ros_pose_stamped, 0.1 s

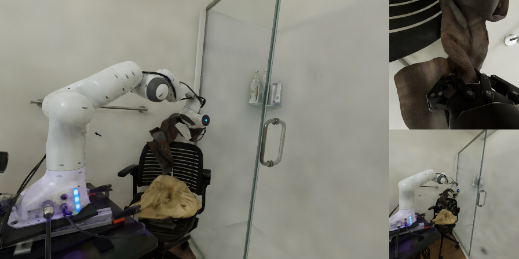R 812 328 368, 27 95 -18, -60 31 74, 57. Camera -196 -744 518, 73 67 -12, 68 -73 7
pose: {position: {x: 0.8122, y: 0.3277, z: 0.3675}, orientation: {x: -0.170, y: 0.750, z: 0.561, w: 0.307}}
gripper: {position: 0.0565}

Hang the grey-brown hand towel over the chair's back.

pose: {position: {x: 0.8189, y: 0.3306, z: 0.3581}, orientation: {x: -0.155, y: 0.748, z: 0.570, w: 0.301}}
gripper: {position: 0.0202}
